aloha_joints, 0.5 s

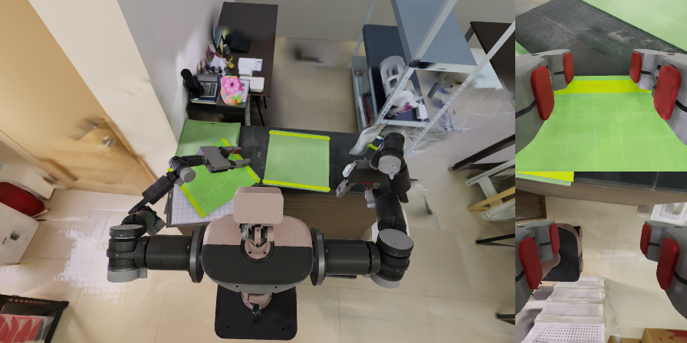R joints -34 73 -116 118 70 -147 -112, 343 -423 145, 2 0 -100, 0 -100 0, 106. L joints -118 -80 135 -85 -37 45 13, 610 87 23, 49 -65 -59, -81 -59 -2, 77. Camera -191 1 1250, 50 1 -87, 2 -100 1
[-2.052, -1.403, 2.364, -1.485, -0.640, 0.792, 0.225, 0.73, -0.595, 1.274, -2.018, 2.056, 1.230, -2.572, -1.952, 1.00]

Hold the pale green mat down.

[-2.067, -1.398, 2.368, -1.495, -0.641, 0.831, 0.198, 0.72, -0.595, 1.274, -2.018, 2.056, 1.230, -2.572, -1.952, 1.00]
